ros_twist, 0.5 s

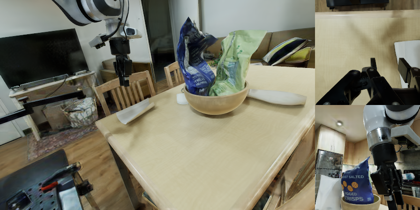R 496 194 219, -20 -8 -98, 6 99 -10, 40. Camera 244 -382 388, 51 74 -43, 77 -62 -16

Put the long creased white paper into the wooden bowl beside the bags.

twist: {linear: {x: 0.086, y: 0.223, z: -0.127}, angular: {x: 0.12, y: 0.15, z: 0.13}}
gripper: {position: 0.039}
